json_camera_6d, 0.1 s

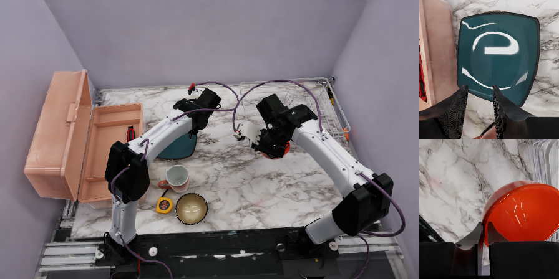R 206 52 850, -18 39 90, 28 -86 42, 6. L -109 -49 949, -36 -13 92, 90 20 38, 32. Camera 924, -1 -55 -84
{"right": {"position": [0.206, 0.052, 0.850], "rotation": [-0.943, -0.329, -0.046, 0.280, -0.861, 0.425], "gripper": 0.006}, "left": {"position": [-0.109, -0.049, 0.949], "rotation": [0.231, -0.972, -0.049, 0.902, 0.196, 0.384], "gripper": 0.032}}

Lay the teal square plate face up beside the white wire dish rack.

{"right": {"position": [0.249, 0.020, 0.839], "rotation": [-0.857, -0.513, 0.052, 0.504, -0.813, 0.290], "gripper": 0.000}, "left": {"position": [-0.095, -0.002, 0.966], "rotation": [0.461, -0.877, 0.136, 0.748, 0.466, 0.472], "gripper": 0.032}}
